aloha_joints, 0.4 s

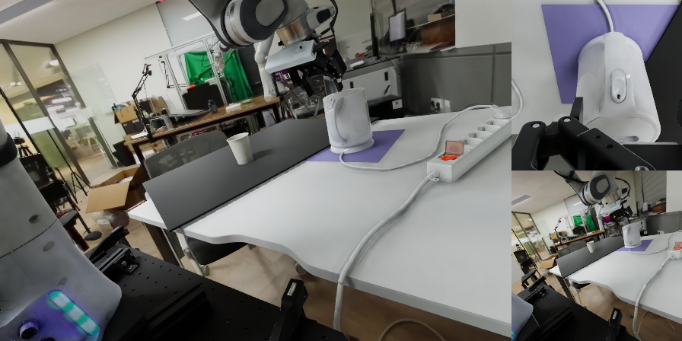R joints 7 26 -16 -114 23 162 -20, 697 -126 205, 40 -6 -92, 13 99 0, 89. Camera 1 -415 307, 70 63 -34, 56 -78 -29
[0.114, 0.460, -0.285, -1.991, 0.402, 2.832, -0.343, 1.00]

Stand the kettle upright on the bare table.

[0.061, 0.520, -0.230, -1.956, 0.436, 2.865, -0.388, 0.62]
